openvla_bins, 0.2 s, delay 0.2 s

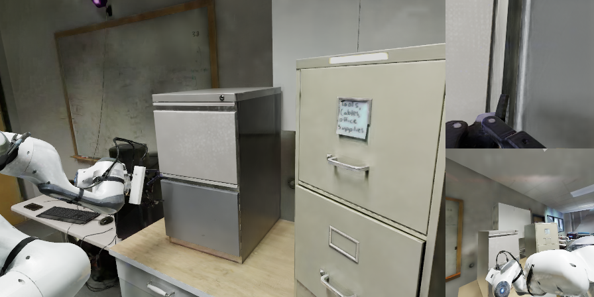R -237 168 1223, 75 18 64, -14 98 -12, 87. Camera 735, -5 -97 -23

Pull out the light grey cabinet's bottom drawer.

128 129 128 128 127 129 255
